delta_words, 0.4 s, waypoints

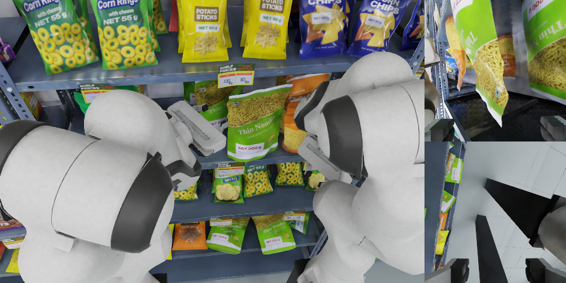R 323 800 577, -27 89 -36, 40 -23 -89, 51. L 5 628 681, 76 0 65, -65 -6 76, 75. Camera 865, 0 74 68, 100 0 0

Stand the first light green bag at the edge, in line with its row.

R right 0 tipaway 0 open 3 L right 8 down 5 near 9 tipnear 1 cw 2 tipright 1 open 1
